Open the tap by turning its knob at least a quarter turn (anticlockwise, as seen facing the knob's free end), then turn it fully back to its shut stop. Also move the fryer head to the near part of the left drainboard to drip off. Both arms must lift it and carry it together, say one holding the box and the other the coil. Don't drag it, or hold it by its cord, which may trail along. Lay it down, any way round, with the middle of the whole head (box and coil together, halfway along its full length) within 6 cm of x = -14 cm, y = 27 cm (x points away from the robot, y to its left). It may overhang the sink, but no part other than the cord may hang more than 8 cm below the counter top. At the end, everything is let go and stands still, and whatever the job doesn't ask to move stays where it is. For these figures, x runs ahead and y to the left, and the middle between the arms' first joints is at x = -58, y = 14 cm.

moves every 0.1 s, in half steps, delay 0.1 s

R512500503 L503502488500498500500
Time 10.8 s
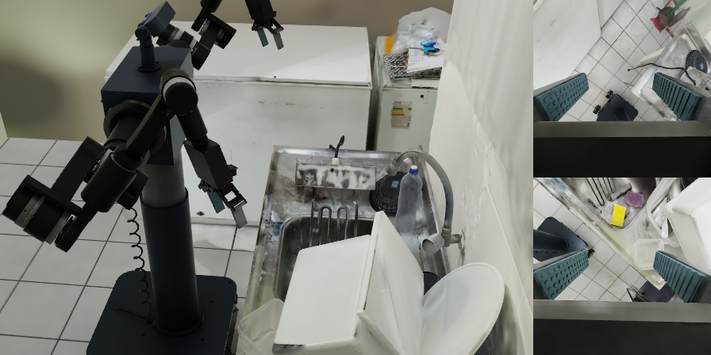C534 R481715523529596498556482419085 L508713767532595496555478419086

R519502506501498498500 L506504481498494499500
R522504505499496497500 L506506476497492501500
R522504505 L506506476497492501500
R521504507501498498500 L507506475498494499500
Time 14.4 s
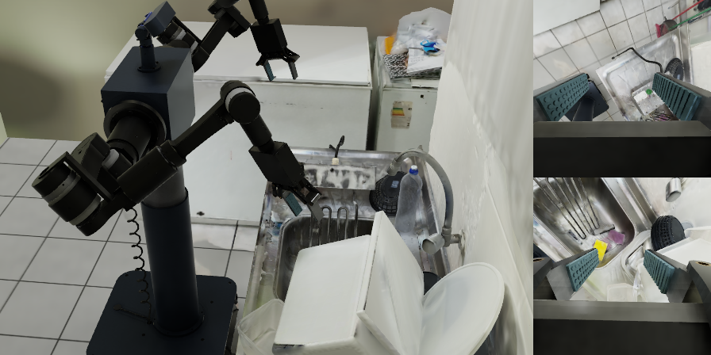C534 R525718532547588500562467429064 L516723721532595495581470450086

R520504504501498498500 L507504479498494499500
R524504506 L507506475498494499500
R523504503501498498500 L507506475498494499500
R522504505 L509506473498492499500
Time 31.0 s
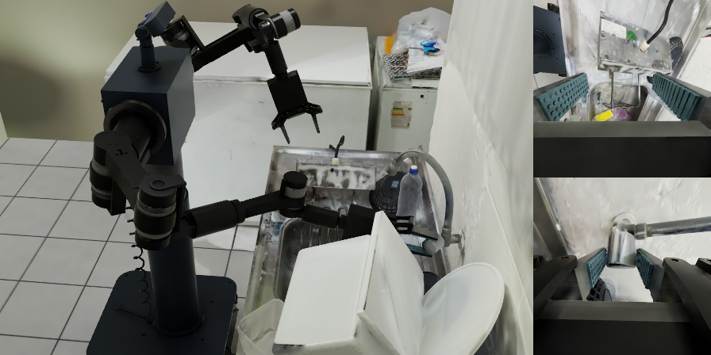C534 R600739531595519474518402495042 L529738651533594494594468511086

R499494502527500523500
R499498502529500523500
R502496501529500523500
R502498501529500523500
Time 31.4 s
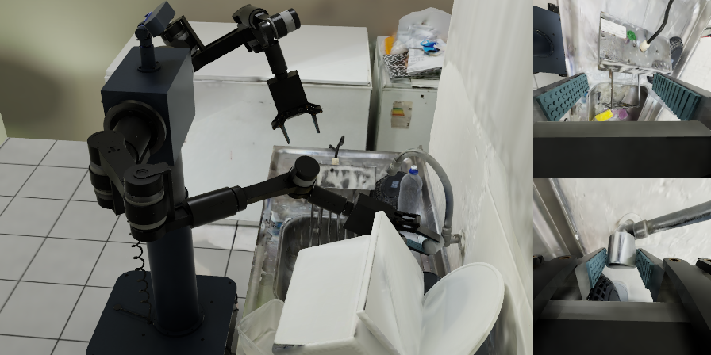C534 R600739531590538480534408478042 L529738651533594494594468511086

R501496503530500522500
R498500504530500522500
R500498500530500522500
R498500506532500522500
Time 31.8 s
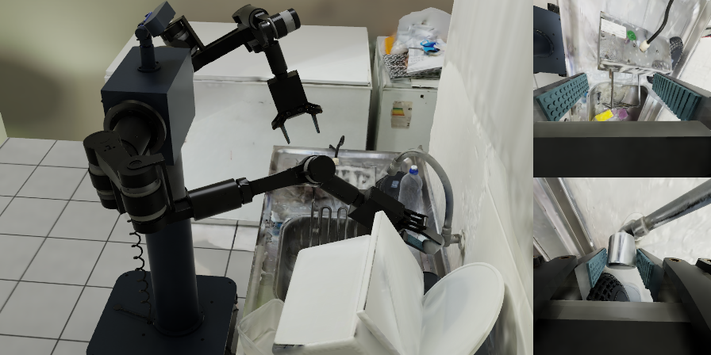C534 R599739531582556490549422461042 L529738651533594494594468511086

R498500506531500524500
R499500506530500522500
R501500509530500522500
R499500502532502522500
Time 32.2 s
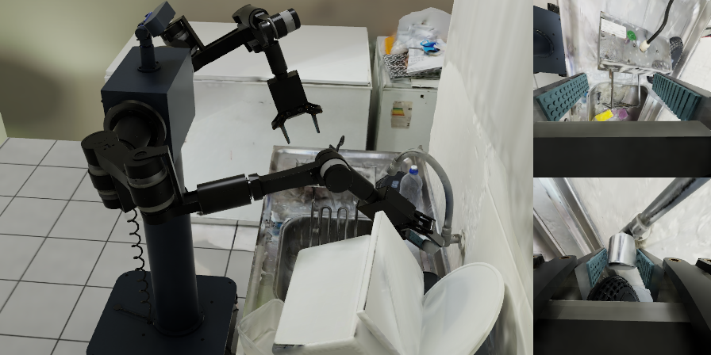C534 R599739531571570504561441446042 L529738651533594494594468511086

R499498508526500520500
R498498504523502518500
R500500504518502514500
R500502504511504505500
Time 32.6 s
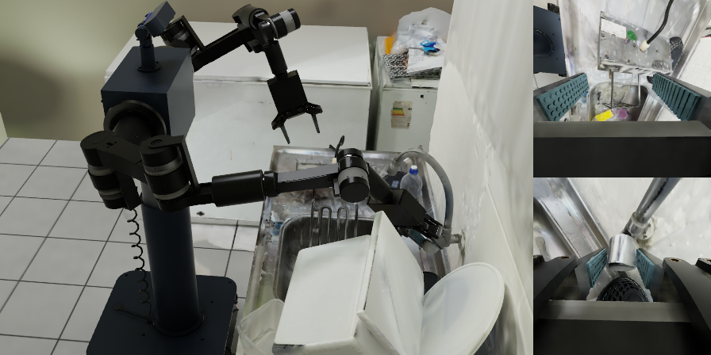C534 R599739532562577516567459438042 L529738651533594494594468511086

R499500502506504501500
hold
hold
hold
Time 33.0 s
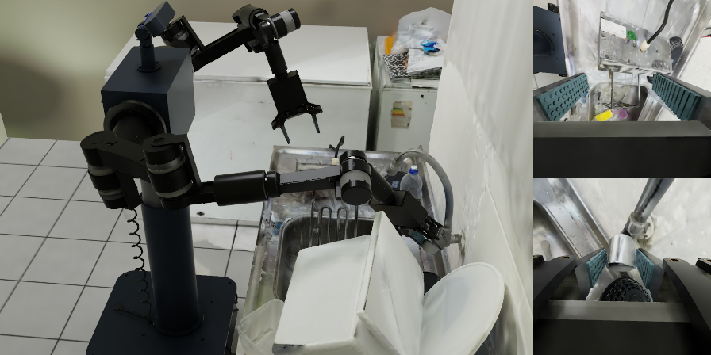C534 R599739532562577517567460437042 L529738651533594494594468511086

hold
R500502500502502501540
R500500500500502500540
R500500500498498499534
R501500498500498500515
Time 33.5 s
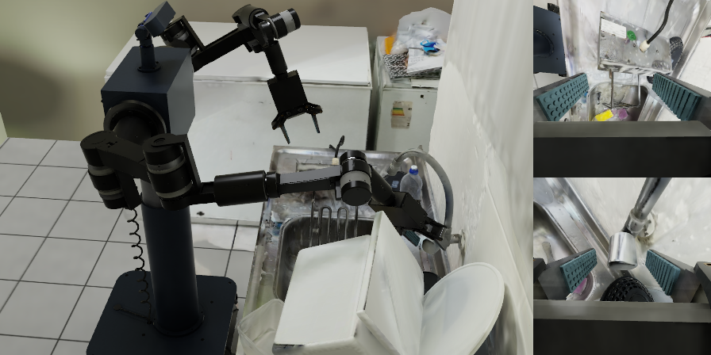C534 R599740531562577516566461436079 L529738651533594494594468511086

hold
hold
hold
hold
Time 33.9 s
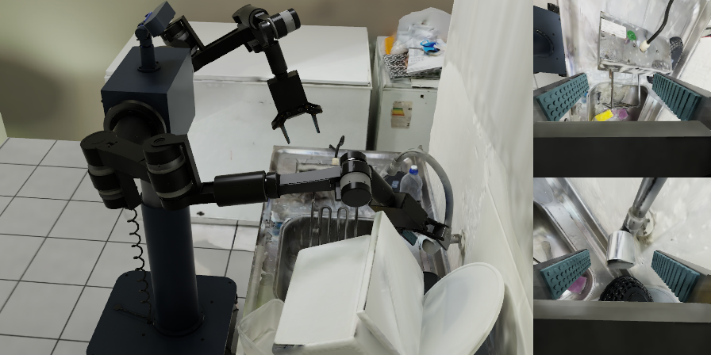C534 R599740531562577517566461436082 L529738651533594494594468511086

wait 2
R494490499496502500500
R486482496494502499500
R483476495492500499500
R482478492492500499500
R489484495
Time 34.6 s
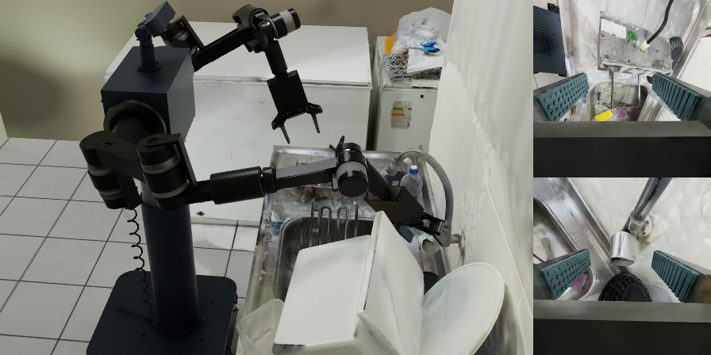C534 R596736531562578512566457438082 L529738651533594494594468511086

R486486498 L501502498
R479486504499498502500 L501506494
R476486505 L501508494
R475486507499498502500 L501508494
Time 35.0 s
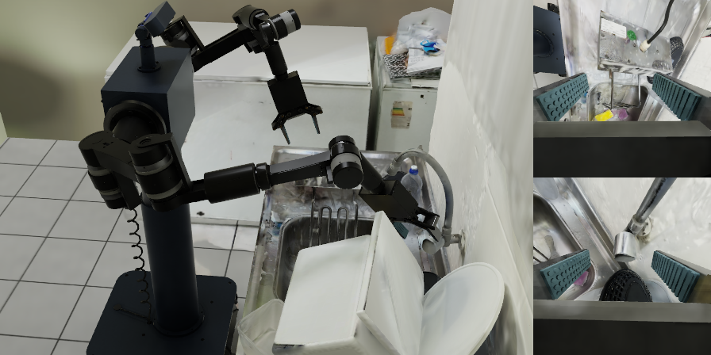C534 R592733531561578512567457439082 L529739650533594494594468511086

R476486505 L501506494
R478486506500498500500 L501506494
R476486505500496500500 L501508494500498500500
R483490504 L500506496
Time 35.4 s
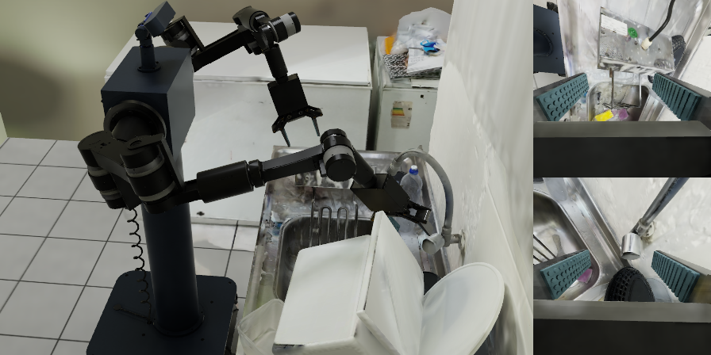C534 R587730532561579513568457440082 L530740649533594495594468512086

R484494506501496503500 L500504496
R477498512503494503500 L502506496
R475500513504494502500 L500506496
R476500511503496503500 L501506494
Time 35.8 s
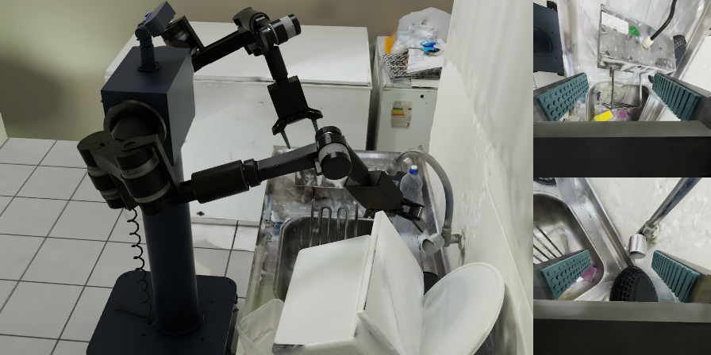C534 R582730535558579517571460442082 L529741648533594495594468512086

R476500511503496503500 L501508494
R475498513503494503500 L501508494
R475498513503494503500 L501506494
R477498512504494502500 L500506496
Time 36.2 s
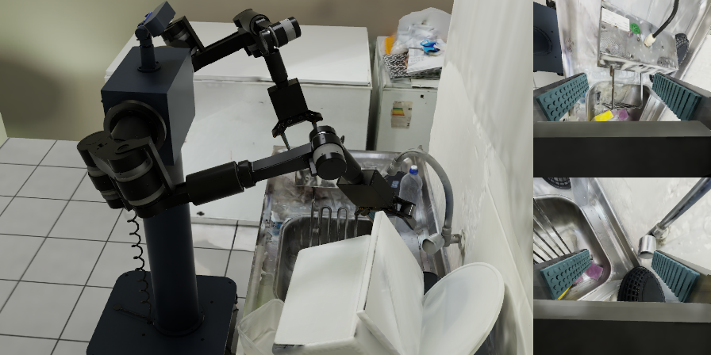C534 R576730538556580521575463445082 L530743647533594495594468512086

R478502515504494502495 L500506496500500500460
R479504517505494504495 L501506494500500500460
R479506517505494504495 L501506494500500500468
R479506519503494503491 L501508494500500500487
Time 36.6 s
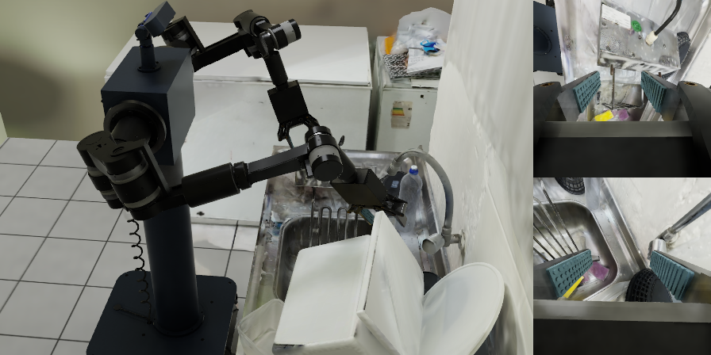C534 R573730541553581525577466447077 L530744646533594495594468512040

R479504519503494503493 L501508494500500500506
R479506519503494503494 L500506496500500500506
R479506517504494502500 L500506496
R482504516504494502500 L501506494
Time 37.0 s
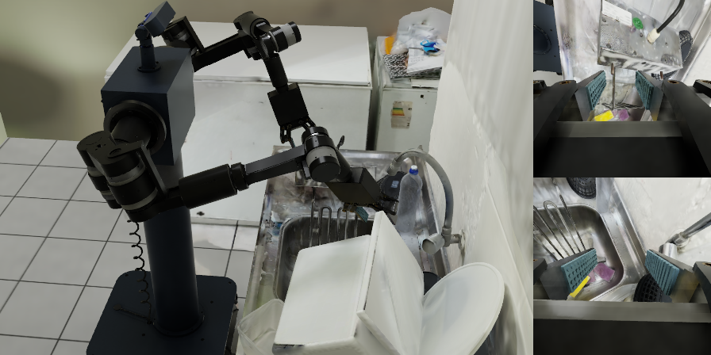C534 R568731546550581530581469450068 L530745645533594495594468512044

R484506517503496503500 L501506494
R484508522503494503500 L501506494
R486510522503494503500 L500506496
R486510522505494504500 L500508496
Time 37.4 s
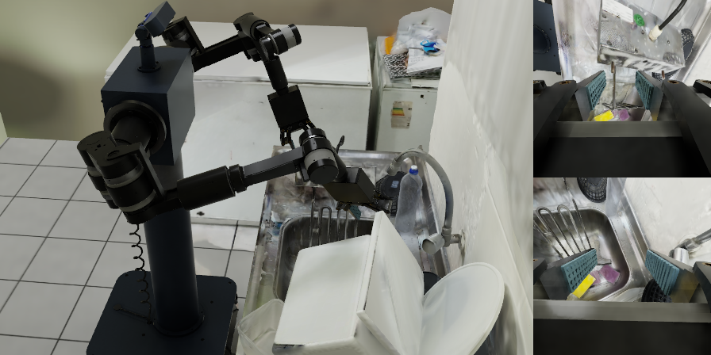C534 R565733550547582534583472453068 L530747644533594495594468512044

R485510524505494504500 L501508494
R483510523503494503500 L501506494
R484510522504494502500 L501506494
R487508520504494502500 L501506494
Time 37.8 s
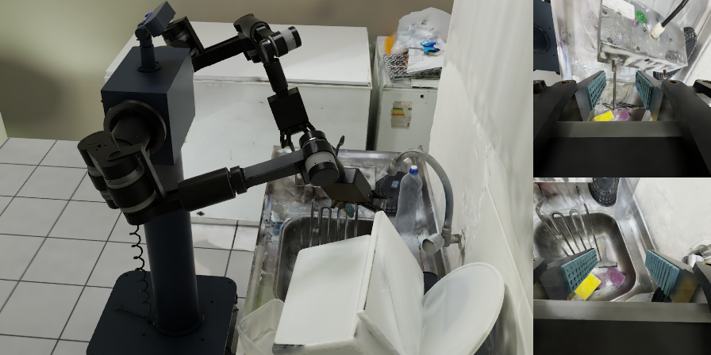C534 R561735555543582538586475456068 L530748643533594495594468512044

R487510520503496503500 L500506496
R488510523503496503500 L502506496
R490510524503494503500 L501506494
R488512523503494503500 L501508494
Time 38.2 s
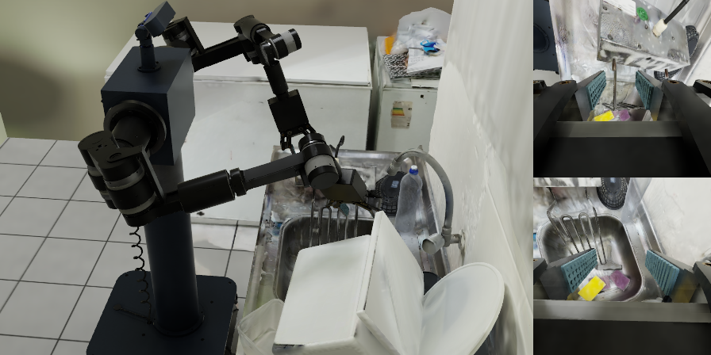C534 R559737559540582541588478458068 L530749642533594495594468512044

R487512525503494503500 L501508494500498500500
R488510523504494502500 L501506494
R488510523504494502500 L500506496
R491510522503496503500 L500506496
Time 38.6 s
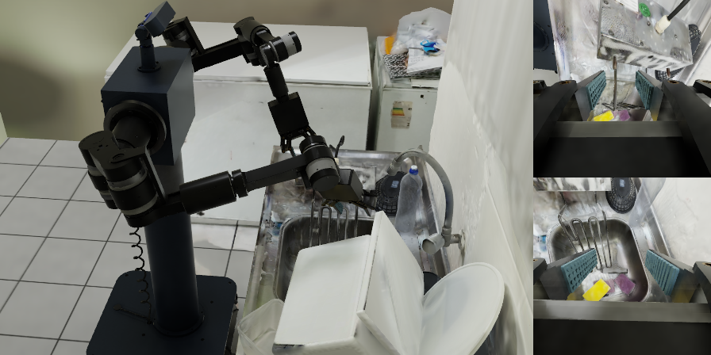C534 R556739564537582545590480462068 L530751641533594495594468513044

R491512522503496503500 L501506494
R490512524503494503500 L501506494
R492512525503494503500 L501506494
R492512525503494503500 L500508496
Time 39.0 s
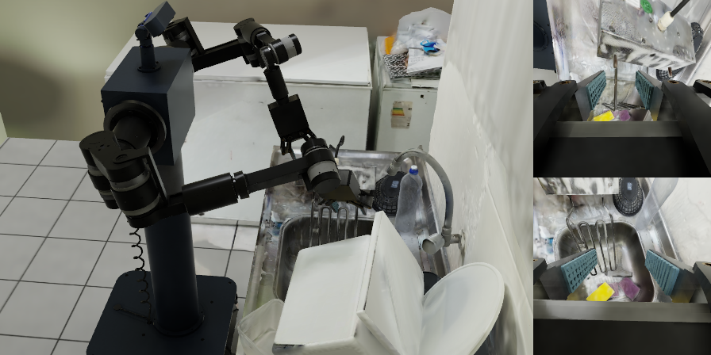C534 R554742569533581548592483465068 L530752639533594495594468513044

R490512524 L500508496
R490512524504496502500 L501506494
R490512524504494502500 L501506494
R491512522503494503500 L500506496
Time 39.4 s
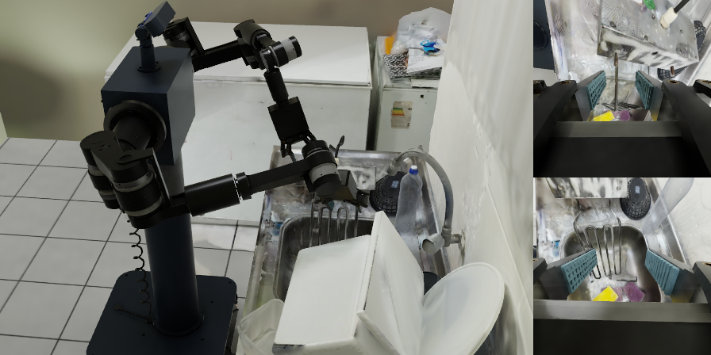C534 R552745574530581551594486468068 L530753638533594495594468513044

R492512523503494503500 L500506496
R492512525503496503500 L502506494
R492512525503496503500 L501508494
R492512525504494502500 L501508494
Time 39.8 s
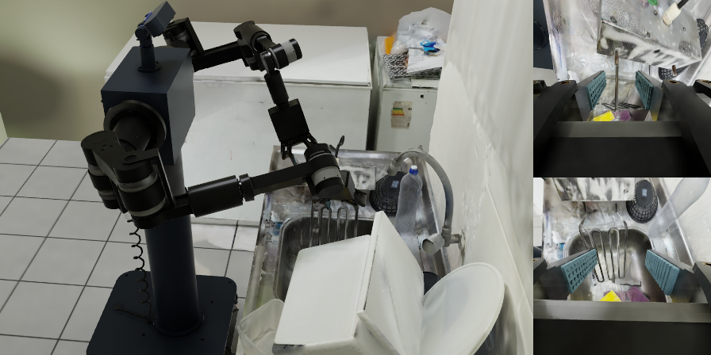C534 R550747579526581553595488471068 L530755637533594495594468513044

R492512525504494502500 L501506494
R492514525503496503500 L501506494
R491512527503496503500 L501506494
R491512522501494503500 L500506496
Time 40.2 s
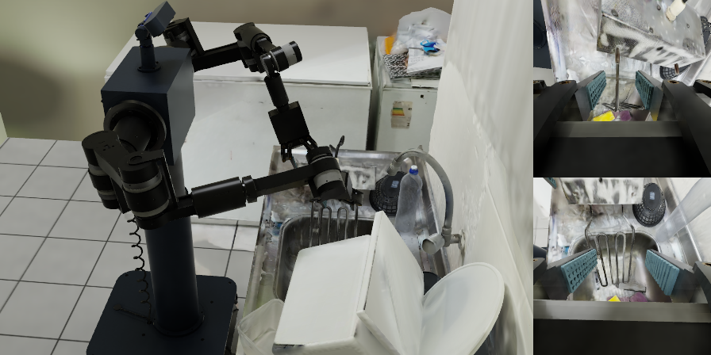C534 R549749584523580556596491474068 L530756636533594495594468513044

R491512522501494503500 L500506496
R492512525504496502500 L501508494
R492512525504496502500 L501508494
R492512523503494503500 L500506496
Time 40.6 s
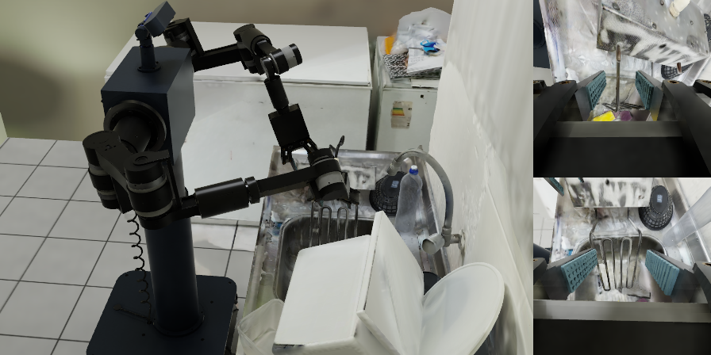C534 R547752589520579558597492478068 L530757635533594495594468513044

R492512525503494503500 L500506496
R492512525503496503500 L501506494
R492512525503496503500 L501506494
R491512522503494503500 L500506496
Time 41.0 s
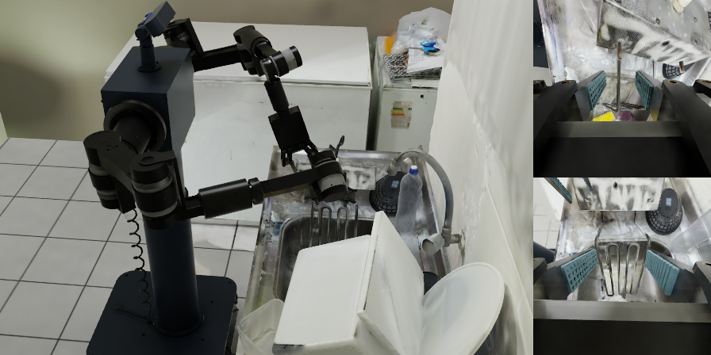C534 R545754594515578560598495482068 L530758634533594495594468513044

R491510520504494502500 L500506496
R494510519 L500506496
R495510517501498503500 L500506496
R494508515501496503500 L502504496
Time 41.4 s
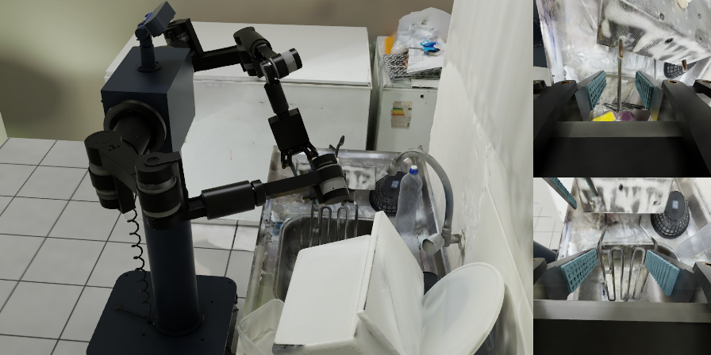C534 R543757599512577562599497485068 L530760633533594495594468513044

R494506515 L502502496501498498500
R494506513502498501500 L500504496
R495506511 L499504497
R496506509501498503500 L501502498
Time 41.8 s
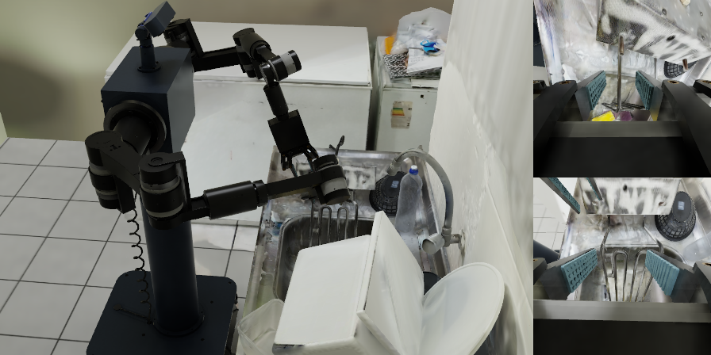C534 R543758600511577563599498486068 L530760632534594496594467513044

R499504508 L501502498
R498502510502498501500 L501502498
R497504507 L499502497
R497504507 L501502498
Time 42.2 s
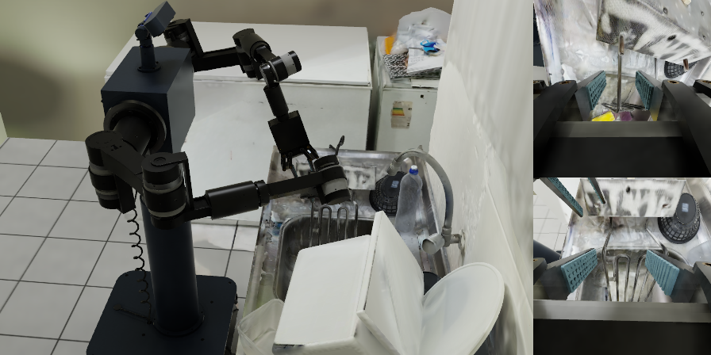C534 R542759602509576564599499487068 L530761632534594496594467513044

R498502506500498500500 L501502498
R498502504
R498502506 L500502500
R499502506502498501500 L500502500
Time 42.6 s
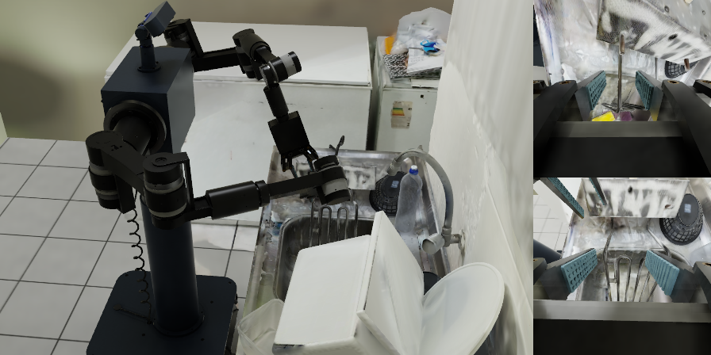C534 R541759603509576564599499488068 L530761632534594496594467513044

R500502504
R498502504 L499502497
R498502504
R498502504
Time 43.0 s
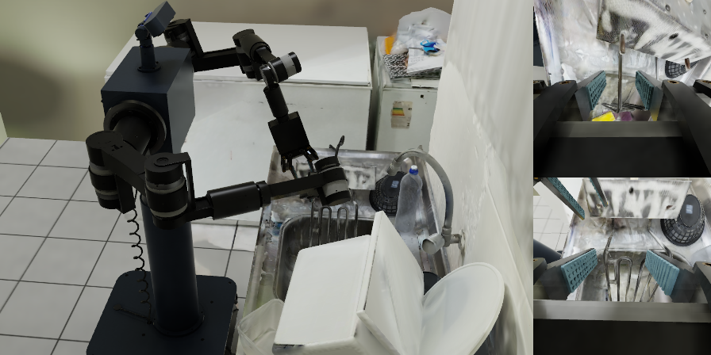C534 R541760604508576565599499489068 L530761632533594496594467513044

R498502504501498503500 L500502500
R498502504
R498502506 L501502498
R498502506
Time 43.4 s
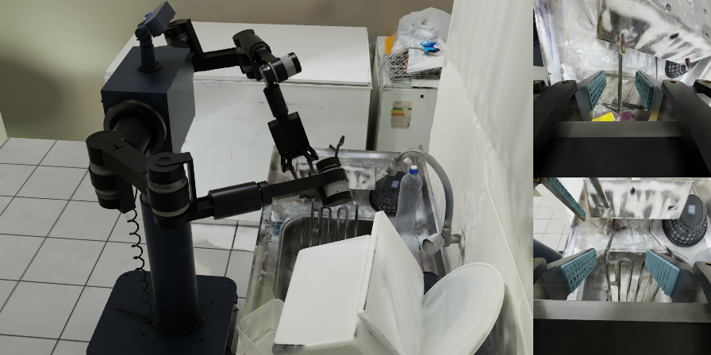C534 R541760605507576565599500490068 L530761632534594496594467513044

R498502504
hold
hold
hold
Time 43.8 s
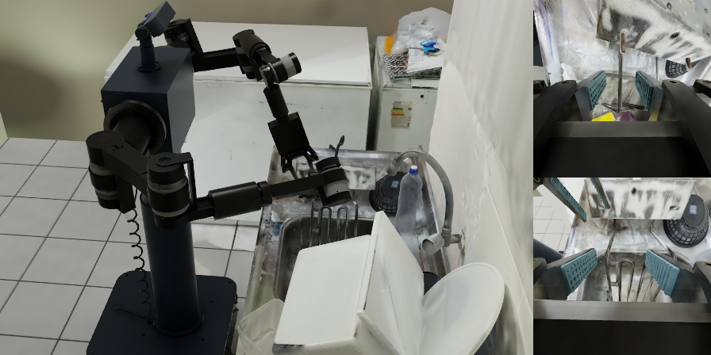C534 R541760606506576565599500490068 L530762632534594496594467513044

hold
R500508500 L504512500
R497514501 L507524499499502502500
R497516503 L507526499
R497518501501502498500 L509526499500502500500
R497518501 L509528499500504500500
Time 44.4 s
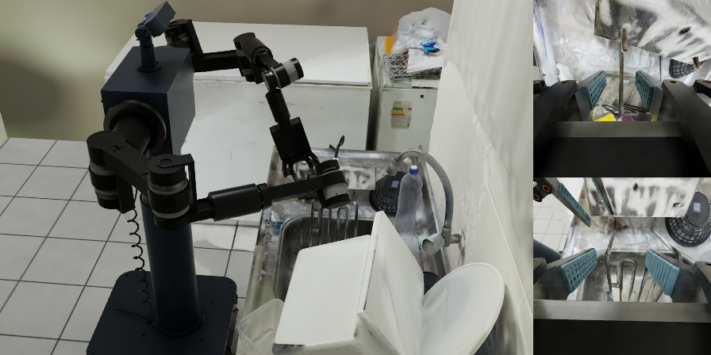C534 R540764607507575565599500489068 L532767631533594495594468512044

R497518501 L509528499
R497516501 L509524499
R498516499 L507522499
R500518500 L507520499
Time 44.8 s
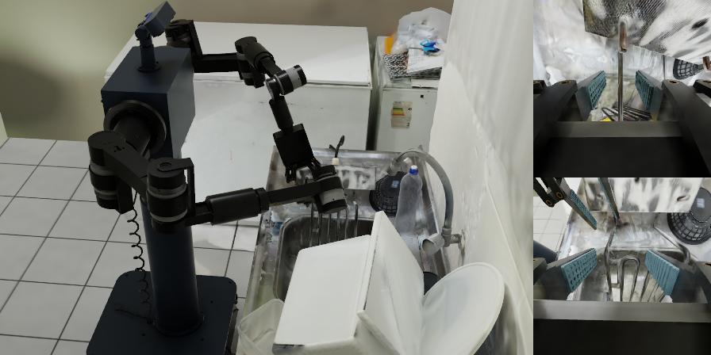C534 R540767607507575565599500489068 L534772631533594494594468512044

R499518502 L505520498
R499514502 L504518500
R500512500 L504516500
R500512500 L504514500
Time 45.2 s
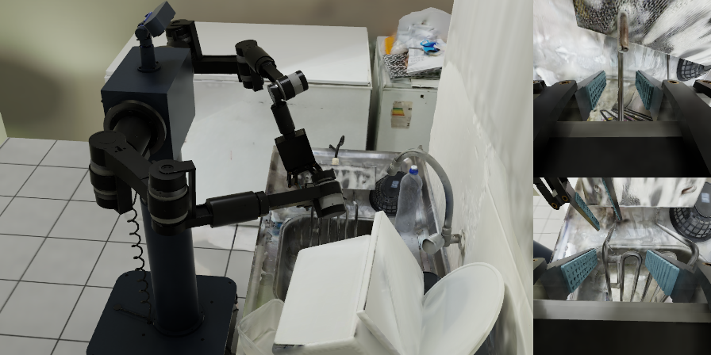C534 R539770607507575565599500489068 L535776631533594494594468512044

R500512500 L504512500
R500510500 L504510500
R500508500 L503510499
R500508500 L503510499
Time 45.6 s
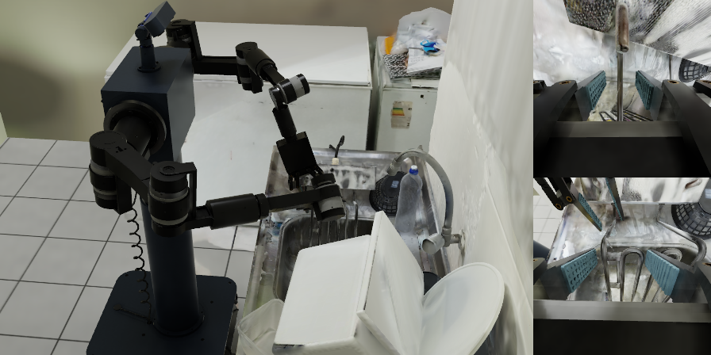C534 R539772607507575565599500489068 L536778631533594494594468512044

R500508500 L503508499
R499506502 L503506499
R499506502 L503506499
R502506501 L503506499
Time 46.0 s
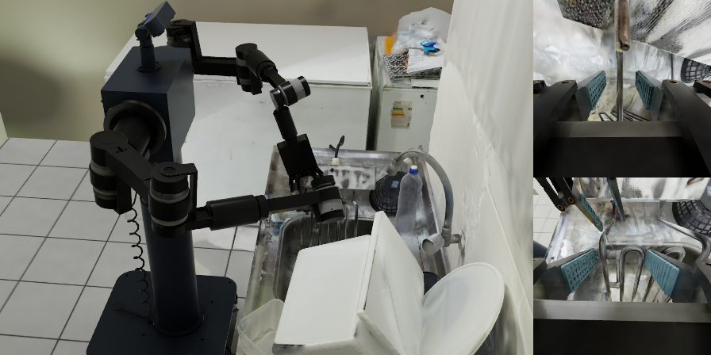C534 R540773607508575565599500489068 L537779631533594494594468512044

R500504500 L502506501
R500504500 L502506501
R500504500 L500506500
R500504500 L501504498
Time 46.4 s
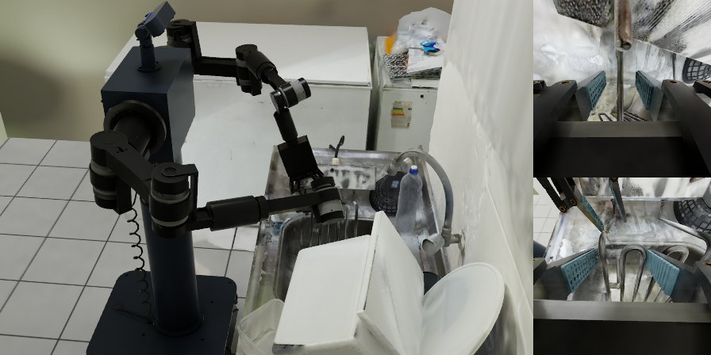C534 R539774607507575565599500489068 L537781631533594494594468511044

R500504500 L503504499
R500504500 L502504501
R500504500 L500504500
R500504500 L501504498
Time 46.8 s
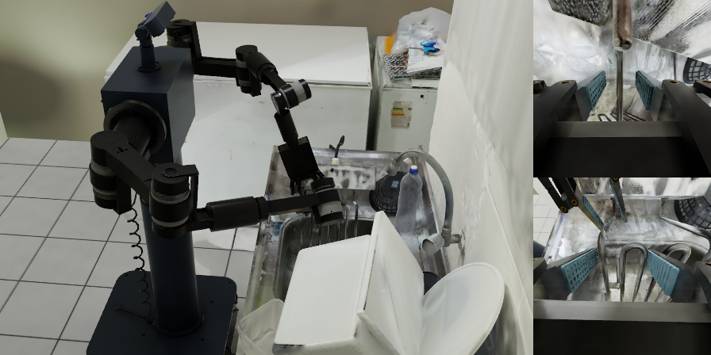C534 R539775607507575565599500489068 L537782630533594494594468512044

R500504500 L502504501
R502504501 L502504501
R502502501500500500460 L500502500500502500460
R503500499500502500460 L500502500498502499460
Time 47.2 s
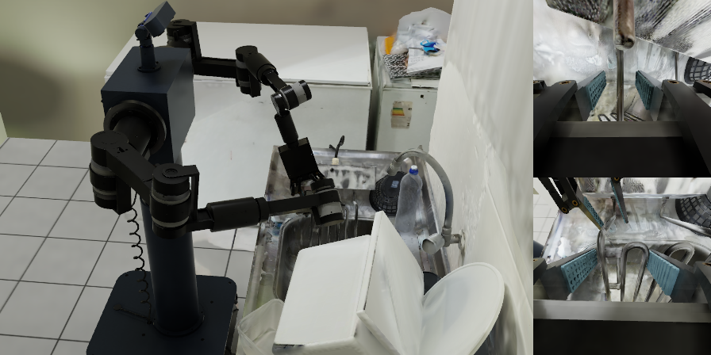C534 R540776608508575565599500489059 L537782630533594494594468511034

R503500499500502500460 L500500500500500500467
R500500500500500500460 L500500500500500500486
R500500500500500500460 L502500501500500500492
L500500500500500500492
